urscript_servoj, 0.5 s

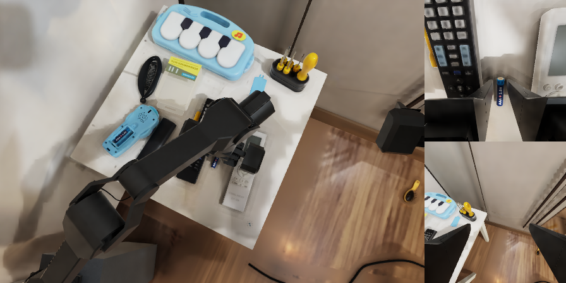R joints -1 69 74 -44 1 0, 352 -318 300, 78 -3 -63, -3 -100 1, 86. L joints -44 137 112 -67 -3 -28, 328 0 14, 2 6 -100, -29 -95 -6, 21. Camera 154 0 762, 26 2 -96, 8 -100 0
servoj([-0.0154, 1.2073, 1.2996, -0.7663, 0.0105, 0.0046]) # right
rq_move(0) # right
servoj([-0.7741, 2.3837, 1.9507, -1.1646, -0.0544, -0.4818]) # left
rq_move(194) # left

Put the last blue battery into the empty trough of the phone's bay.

servoj([-0.7768, 2.3828, 1.9456, -1.1605, -0.0600, -0.4840]) # left
rq_move(255) # left
